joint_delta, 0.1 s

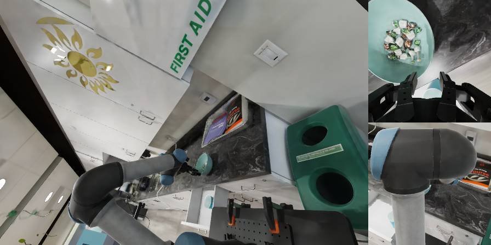R joints -153 -70 120 -148 -84 61, 396 384 311, 8 15 -98, -54 -82 -17, 38. Camera 59 -550 767, 57 79 -22, 24 -42 -88

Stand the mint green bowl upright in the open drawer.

R441511486508526337501
